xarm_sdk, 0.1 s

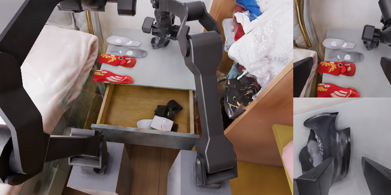R 550 -20 370, 46 -14 -88, -27 -96 1, 35. L 349 160 611, 75 -1 -66, -1 -100 0, 86. Camera -108 0 879, 55 6 -84, 11 -99 0
right.set_servo_cartesian([550.3, -19.7, 370.2, 179.2, -28.7, -15.3])
right.set_gripper_position(342)
left.set_servo_cartesian([349.2, 160.5, 611.2, 179.6, -48.8, 0.0])
left.set_gripper_position(850)

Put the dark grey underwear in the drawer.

right.set_servo_cartesian([550.8, -19.3, 370.5, 178.8, -28.9, -14.8])
right.set_gripper_position(341)
left.set_servo_cartesian([349.2, 160.5, 611.3, 179.7, -48.9, -0.1])
